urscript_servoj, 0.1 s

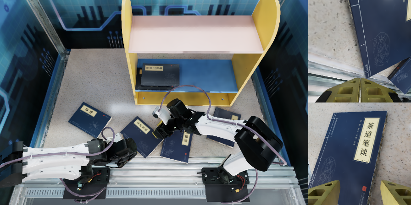R joints 45 85 40 -7 -24 -2, 199 -8 66, 11 68 -73, 84 -45 -30, 44. L joints -74 55 25 -33 -9 -107, 86 99 53, 28 -39 -88, 50 -72 48, 0. Camera -167 -3 945, 50 1 -86, 0 -100 -1
servoj([0.7869, 1.4878, 0.6915, -0.1161, -0.4149, -0.0398]) # right
rq_move(135) # right
servoj([-1.2890, 0.9528, 0.4382, -0.5695, -0.1568, -1.8664]) # left
rq_move(255) # left

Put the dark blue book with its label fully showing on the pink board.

servoj([0.7852, 1.5056, 0.6376, -0.0733, -0.4536, -0.0344]) # right
servoj([-1.2866, 0.9818, 0.4149, -0.4817, -0.1548, -1.8650]) # left
rq_move(254) # left
